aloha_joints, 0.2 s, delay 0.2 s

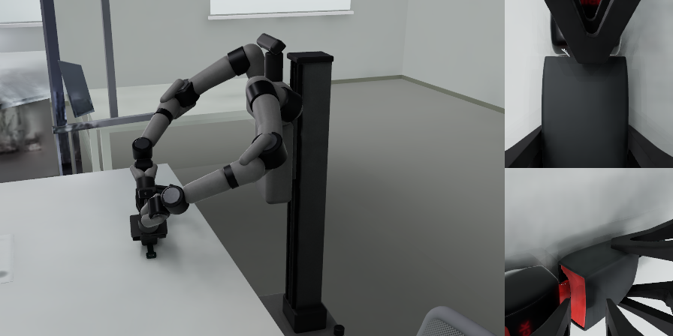R joints -64 3 -84 -62 -34 -30 -17, 479 183 45, 3 67 -74, 3 74 67, 21. L joints -29 63 -37 -88 17 -11 -71, 485 242 22, -4 -66 -75, -100 6 1, 48. Torso joints 520. Base. Camera 609 1874 825, -24 -91 -34, -97 26 0
[-0.513, 1.091, -0.649, -1.528, 0.290, -0.184, -1.240, 0.53, -1.117, 0.061, -1.460, -1.077, -0.592, -0.516, -0.298, 0.24, 0.520, 0.000, 0.000, 0.000]

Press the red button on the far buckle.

[-0.515, 1.091, -0.653, -1.528, 0.290, -0.184, -1.237, 0.05, -1.111, 0.054, -1.460, -1.063, -0.600, -0.515, -0.290, 0.23, 0.520, 0.000, 0.000, -0.001]
